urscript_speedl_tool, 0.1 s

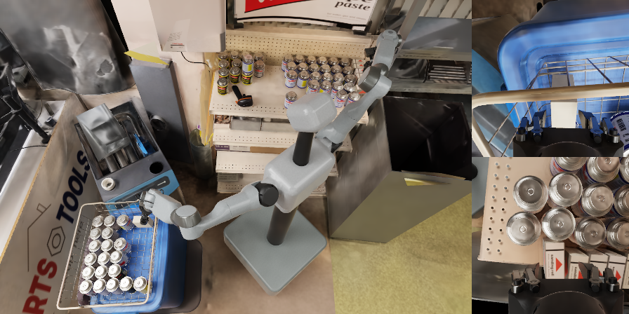R 724 1357 1317, 1 99 12, -8 -12 99, 65. L -513 1724 629, -35 94 -1, -5 -3 -100, 55. Camera 1503, 0 86 51, 100 0 0

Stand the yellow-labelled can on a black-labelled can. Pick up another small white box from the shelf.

speedl(in_tool([0.000, 0.000, 0.000, 0.00, 0.00, 0.00]), a=5) # right
rq_move(73) # right
speedl(in_tool([-0.084, 0.022, -0.163, -0.17, 0.02, -0.06]), a=5) # left
rq_move(96) # left
